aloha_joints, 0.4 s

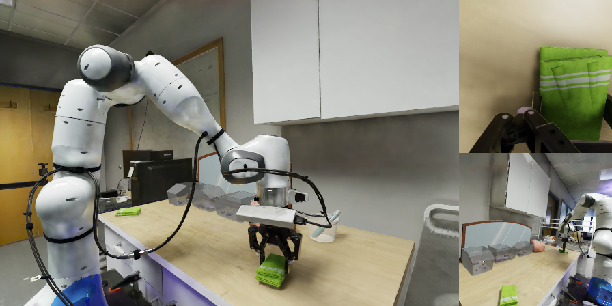R joints -20 9 -27 -131 5 139 -64, 362 -386 26, 0 0 -100, -22 97 0, 64. Camera -133 -703 352, 72 69 -4, 69 -72 -3
[-0.355, 0.155, -0.463, -2.282, 0.092, 2.428, -1.112, 0.73]

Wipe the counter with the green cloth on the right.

[-0.496, 0.306, -0.479, -2.115, 0.198, 2.376, -1.356, 0.61]
